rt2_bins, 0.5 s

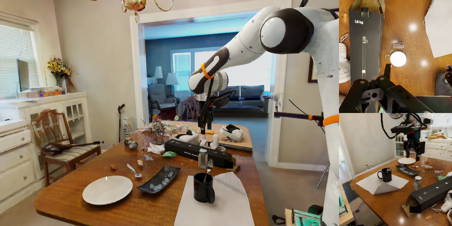R 480 -379 232, -4 -4 -100, 10 99 -4, 78. Camera 196 554 535, 47 -86 -20, -88 -47 -2

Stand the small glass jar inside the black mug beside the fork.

0 137 114 89 133 125 131 27
